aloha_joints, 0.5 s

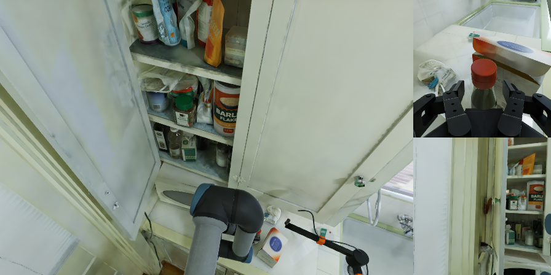R joints -217 -3 98 -204 -148 68, 380 -377 128, -37 -78 -50, -91 42 0, 55. Camera 119 20 1332, 61 -27 -75, -41 -91 0
[-3.780, -0.056, 1.704, -3.552, -2.581, 1.187, 0.65]

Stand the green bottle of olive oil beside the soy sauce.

[-3.626, -0.218, 1.849, -3.397, -2.628, 1.350, 0.80]
